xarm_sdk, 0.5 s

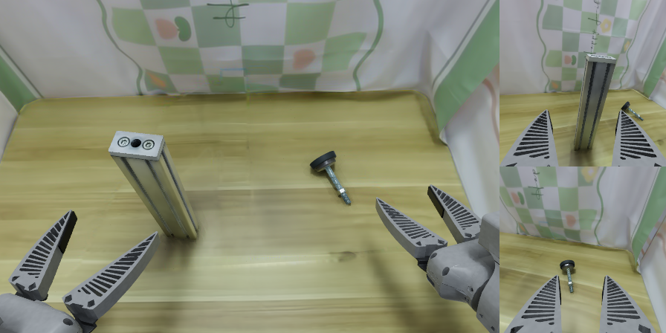R 443 -200 159, 85 16 -50, 21 -98 3, 78. L 384 231 219, 88 -32 -35, -30 -95 12, 119. Camera 232 47 637, 51 0 -86, -2 -100 -1
right.set_servo_cartesian([442.9, -200.5, 159.4, 176.5, -59.7, 14.9])
right.set_gripper_position(555)
left.set_servo_cartesian([384.4, 231.1, 218.6, 160.7, -68.6, 0.6])
left.set_gripper_position(842)

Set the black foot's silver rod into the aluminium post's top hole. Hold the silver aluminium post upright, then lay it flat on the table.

right.set_servo_cartesian([487.6, -172.6, 110.7, 177.7, -51.1, 22.3])
right.set_gripper_position(564)
left.set_servo_cartesian([401.4, 218.0, 213.3, 175.0, -69.9, -24.4])
